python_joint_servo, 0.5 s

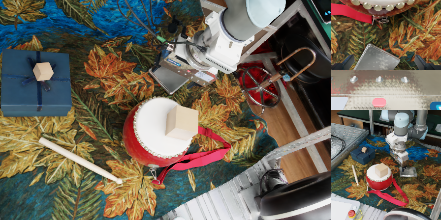R joints -1 -79 96 -100 -92 35, 513 97 94, -12 -3 -99, -57 -81 9, 109. Camera 800 -370 761, -25 51 -83, 38 84 40
arm.servo_j([-0.010, -1.384, 1.675, -1.740, -1.599, 0.616])
arm.gripper.move(0.109)

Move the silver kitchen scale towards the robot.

arm.servo_j([0.110, -1.368, 1.732, -1.772, -1.608, 1.158])
arm.gripper.move(0.110)
